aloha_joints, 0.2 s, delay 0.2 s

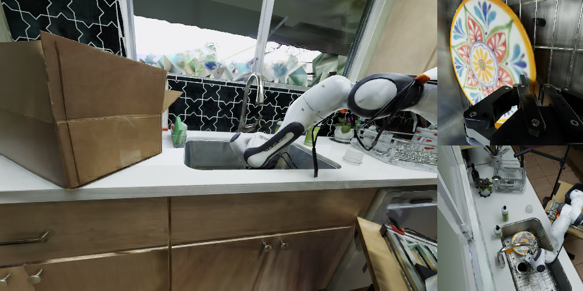R joints -17 54 4 -84 -37 109 55, 261 555 51, 42 -46 -78, -52 59 -62, 18. Camera -515 418 510, 81 49 -33, 54 -83 10
[-0.290, 0.935, 0.069, -1.461, -0.643, 1.910, 0.966, 0.20]

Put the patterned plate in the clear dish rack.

[-0.188, 0.919, 0.009, -1.355, -0.687, 1.605, 0.925, 0.25]
